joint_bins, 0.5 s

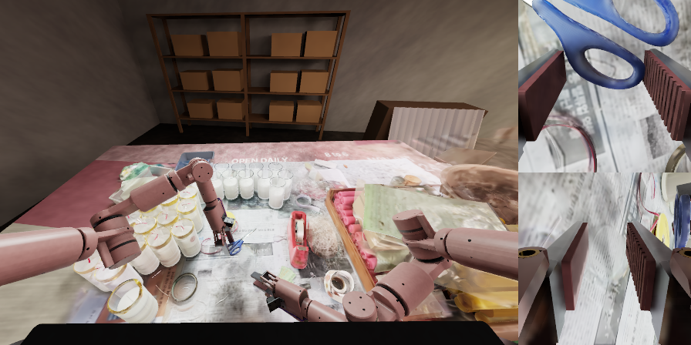R joints -47 88 -7 -105 -20 69 2, 313 9 64, 55 67 -50, 47 25 85, 23. L joints -137 -97 128 -68 -50 98 38, 427 116 79, -26 -24 -93, -96 16 23, 47. Torso joints 135. Base. Camera 53 2 703, 80 0 -60, -1 -100 0

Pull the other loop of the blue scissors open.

177 201 80 196 141 175 179 71 128 128 128 128 128 128 128 117 128 128 128 128
